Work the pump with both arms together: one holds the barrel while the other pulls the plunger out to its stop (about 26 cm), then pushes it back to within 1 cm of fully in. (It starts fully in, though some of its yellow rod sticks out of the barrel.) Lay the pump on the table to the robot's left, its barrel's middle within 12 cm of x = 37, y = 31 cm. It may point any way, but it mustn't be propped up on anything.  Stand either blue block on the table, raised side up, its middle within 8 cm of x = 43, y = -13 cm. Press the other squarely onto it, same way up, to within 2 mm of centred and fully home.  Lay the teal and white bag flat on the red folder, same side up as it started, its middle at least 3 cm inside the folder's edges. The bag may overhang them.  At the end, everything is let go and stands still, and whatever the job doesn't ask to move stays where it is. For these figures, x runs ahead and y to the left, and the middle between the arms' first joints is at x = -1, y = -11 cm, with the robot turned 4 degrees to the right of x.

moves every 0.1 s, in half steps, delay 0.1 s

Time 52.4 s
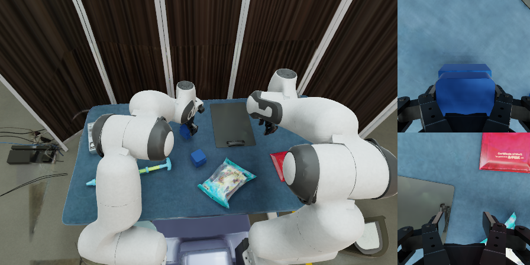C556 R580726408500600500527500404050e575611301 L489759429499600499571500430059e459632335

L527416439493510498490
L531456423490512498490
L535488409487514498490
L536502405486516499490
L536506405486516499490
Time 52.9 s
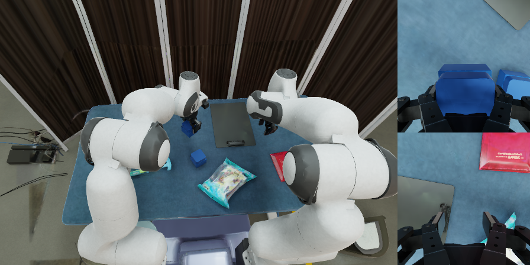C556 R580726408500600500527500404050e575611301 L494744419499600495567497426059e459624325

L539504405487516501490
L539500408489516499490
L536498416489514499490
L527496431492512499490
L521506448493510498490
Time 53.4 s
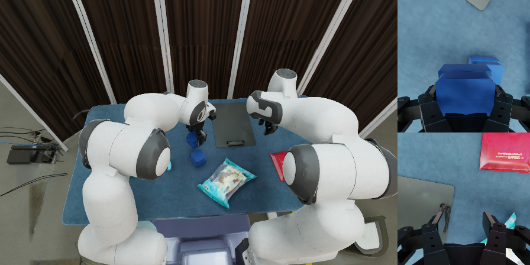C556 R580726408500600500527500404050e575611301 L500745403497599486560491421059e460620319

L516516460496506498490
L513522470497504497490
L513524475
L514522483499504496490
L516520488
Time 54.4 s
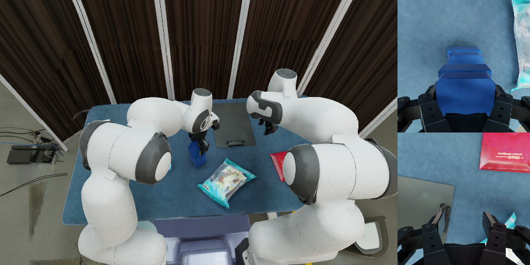C556 R580726408500600500527500404050e575611301 L502749393495598481557487419059e461619317

L517514507503500495490
L515512508506500495490
L516512510506500495490
L515512508506500495490
L511510506
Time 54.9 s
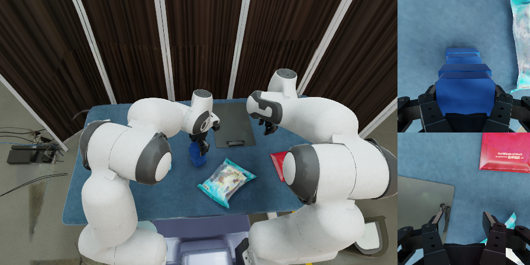C556 R580726408500600500527500404050e575611301 L503750392495598482556488418059e461619317

L507508505
L501506504
L498504504
L498502504
hold
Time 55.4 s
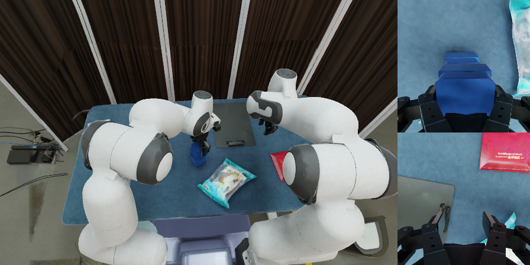C556 R580726408500600500527500404050e575611301 L504751393497599483556488418059e462620317

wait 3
L502504506
L503510513498502501490
L503514516
L505518514
L503522513
L500520506
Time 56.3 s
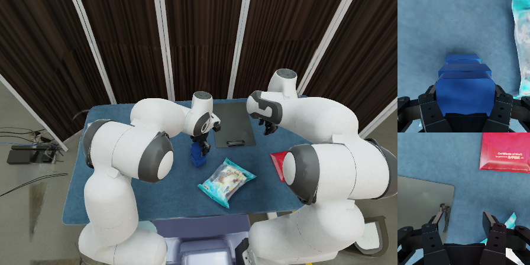C556 R580726408500600500527500404050e575611301 L505753393497598483556487418059e462620319

L497514500
L496508493
L494502487
L493502482503502500490
L491502481506502500490
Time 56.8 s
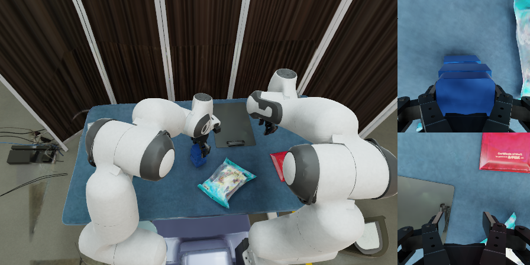C556 R580726408500600500527500404050e575611301 L505755393497598482556487418059e463621320

L490504482510502499490
L491502484514502498490
L490502485518502500490
L490502485523502499490
L488504486523500499490
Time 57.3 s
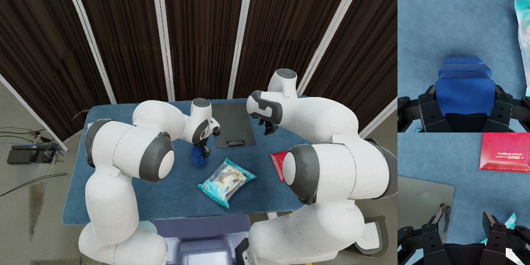C556 R580726408500600500527500404050e575611301 L506758392500599488555490417059e463621319

L485506489524500500490
L484506490518500503490
L486506491512498505490
L489504494510498505490
L491508492507498505490
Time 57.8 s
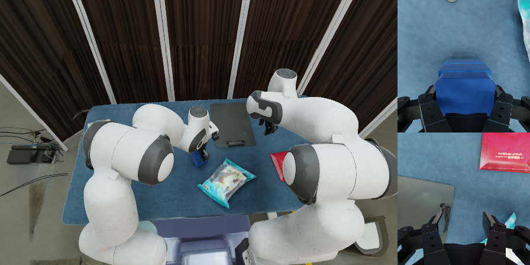C556 R580726408500600500527500404050e575611301 L505761392502600499555498416059e463620317

L491514492
L489518494
L489518494
L489518494
L489518494
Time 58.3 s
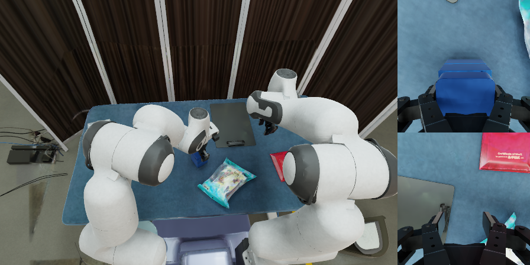C556 R580726408500600500527500404050e575611301 L505761392502600500555499416059e463619317

L489518494
L489518494
L489518494
L489516494
L489516494
R491508481501486507486 L489516494501500504526
R481514460503470513486 L489516494501500504526
R475518447503462516488 L489486494501500504526
R470518438506460519500 L490454495501500504519
R472514440509464519500 L495424497500500503510
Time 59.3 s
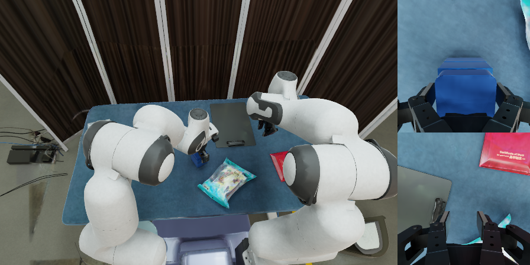C556 R579728405497600498538499408035e575610300 L505761391502600500555499416079e463619316

R473510441511464519500 L489398494
R473510441511464519500 L484384488
R473510444511466519500 L481384482
R473512444511466519500 L464394471
R473512444513464521500 L446408459
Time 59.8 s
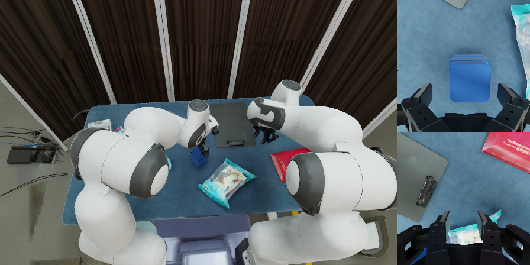C556 R575731396488599496557504418035e575609295 L503747393501600502555501417085e460615307

R475512447513466518500 L434424451
R475512447513466518500 L419438443
R474512446513466518500 L412446439
R474512446513466518500 L409450438
R474512446513466518500 L408452437
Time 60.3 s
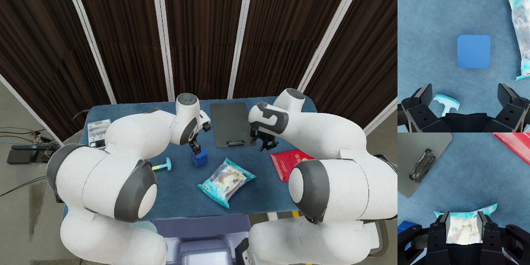C556 R571733388479598494573512433035e575609291 L492736388501600502555501416085e456610294

R475512444513466521500 L408452434
R474512446511468519500 L412452436
R475512444511466519500 L411452434
R474512443511466519500 L411452434
R471510443510466521500 L414454434
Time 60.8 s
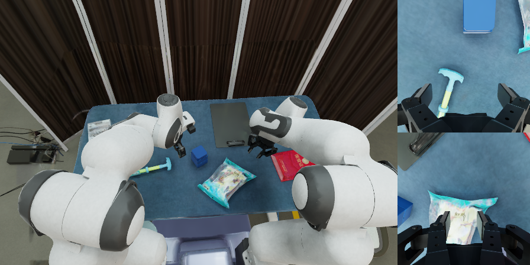C556 R567737380472596492584520450035e576609287 L477729381500600501555501416085e451609280

R470508441510466521500 L414454434
R470508441510466521500 L414454434
R471508443510468521500 L415456436
R469510437508462522500 L437466449
R468514430510458523500 L460478460
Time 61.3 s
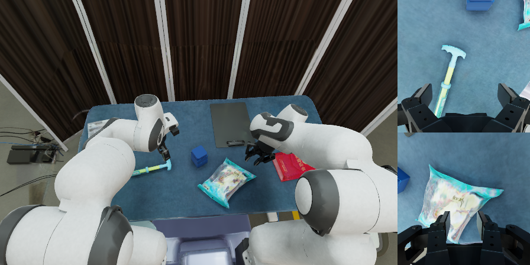C556 R563739371466593487591529470035e577608285 L462723374502600501555500417085e448609267

R464516425510454526500 L479488470
R461518422511452528500 L489494475495502504500
R461518422511452528500 L490494479494502505500
R461516422511452528500 L490494479494502505500
R460516424511452528500 L490492485
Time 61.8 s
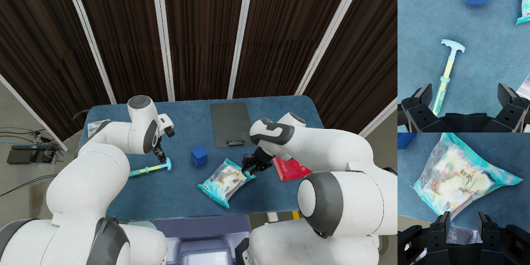C556 R558743359460589477591541499035e578609284 L460721371502600501555499417085e447610262

R460516424512452529500 L492492491
R460516424512452529500 L493494495
R461518425511452528500 L496498498
R461520425509452529500
R461522428509454529500
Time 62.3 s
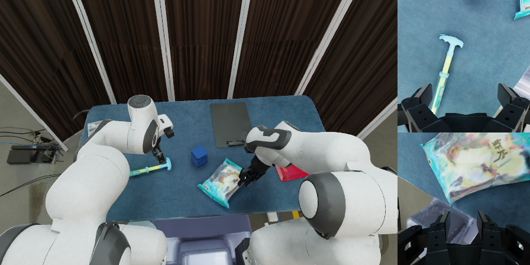C556 R553747347458584465580553529035e578609285 L458720369500600500555500416085e448610260

R470518447508468522500
R472524458506480516500
R474528467505490512500
R475532471506494510500
R479534473505498509500
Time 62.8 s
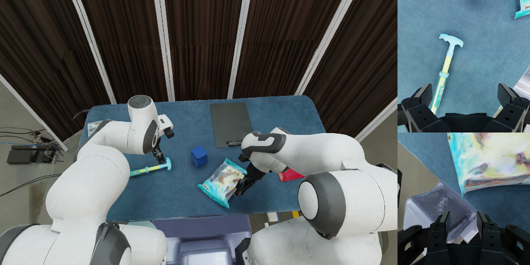C556 R548749338457580458568559543035e578609286 L458720369500600499555500416085e448610260

R483534478505500506500
R487532482507500505500
R487530485508500503500
R488528486508500503500
R487526485507500502500
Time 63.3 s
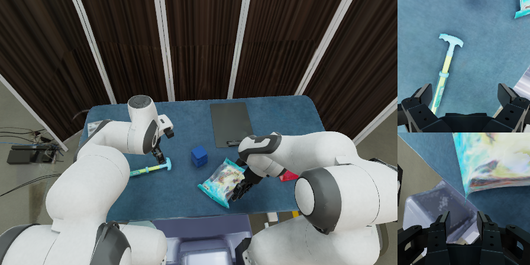C556 R545753335456579457566561544035e577609288 L458720369500600499555500416085e448610260

R490524485507500502500
R492522488507500502500
R493518492507502502500
R496516495507502502500
R496514495507502502500
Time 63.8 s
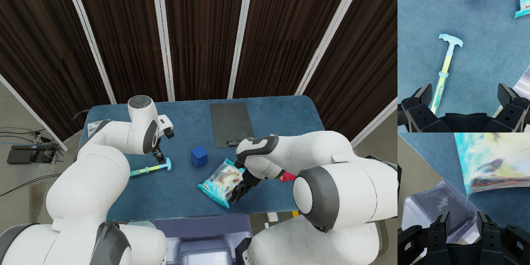C556 R544754333456579457566561545035e576609290 L458721369500600499555499416085e448610260

R496514495507502502500
R496514495507502502500
R498512494
R500508494
hold
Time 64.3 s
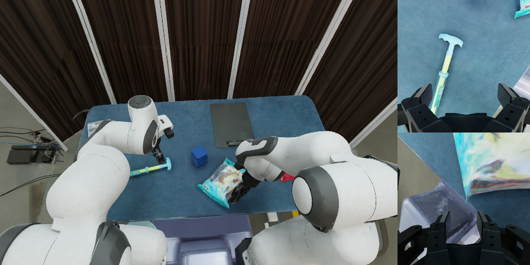C556 R544756333456580459566560546035e576609290 L458721369500600499555499416085e448610260

hold
hold
R500498503
R500498503
R501498502
R501498502
R501498502
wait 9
R496510495
R491522489
R483534486
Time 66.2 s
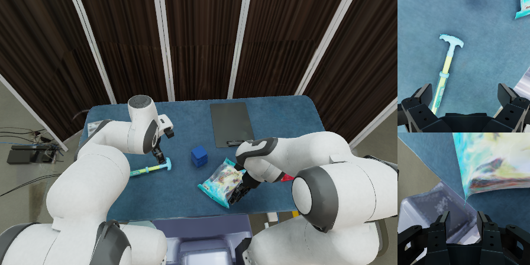C556 R544756333455580460565560546035e576609290 L458721370500600499555500416085e448610260

R478544484
R479548482
R484540485
R489536488
R491530492
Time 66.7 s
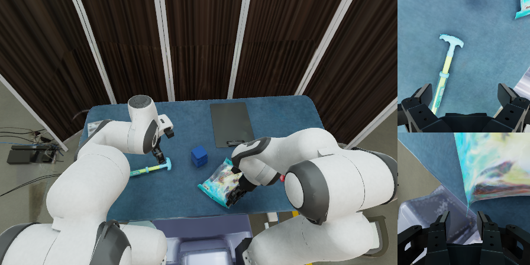C556 R540761331454579460565561546035e573609295 L458721370500600499555500416085e448610260

R488528495
R488528495
R486530496
R486530496
R490526498
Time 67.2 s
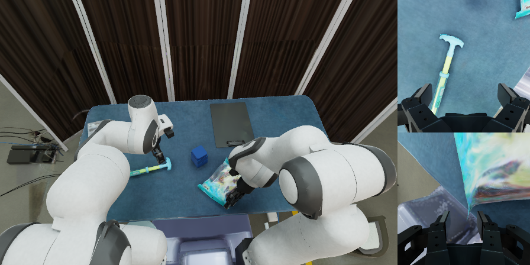C556 R538764330454579461565561546035e571610298 L458721370500600499555500416085e448610260

R494522500
R497518503
R498514504
R498514504
R498512504
